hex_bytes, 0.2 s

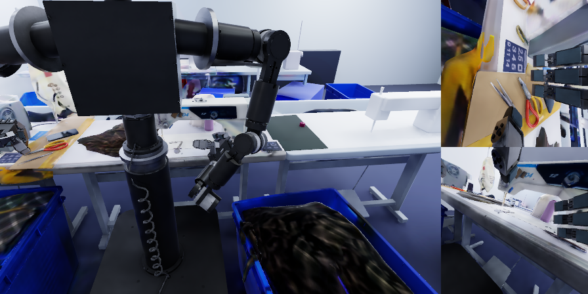R -83 548 995, -82 27 50, -57 -48 -67, 114, tips -110 -42 143, -160 -172 130, -135 -194 129, -111 -216 117. L -915 558 971, 0 97 24, -74 -16 66, 48, tips -111 63 133, -113 118 134, -88 136 133, -66 157 126. Camera 621, 0 49 87, 100 0 0

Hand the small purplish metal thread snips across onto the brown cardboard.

7F87F07EF80C7FB80300C80080080080080080080080080080080080080080080080080080095F800800800800800800800800800800800800
